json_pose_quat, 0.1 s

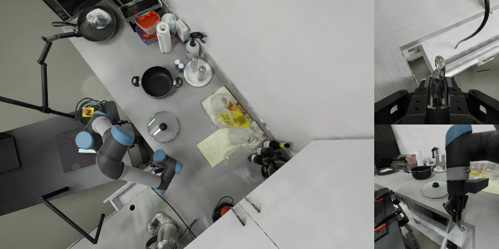R 236 -413 50, -29 -17 -94, -89 42 20, 17. Camera 490 -398 1473, 7 7 -100, 79 -61 1
{"arm": {"position": [0.236, -0.413, 0.050], "rotation": [0.173, 0.540, -0.823, -0.009], "gripper": 0.017}}

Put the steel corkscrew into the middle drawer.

{"arm": {"position": [0.186, -0.406, 0.004], "rotation": [0.193, 0.424, -0.885, 0.002], "gripper": 0.000}}
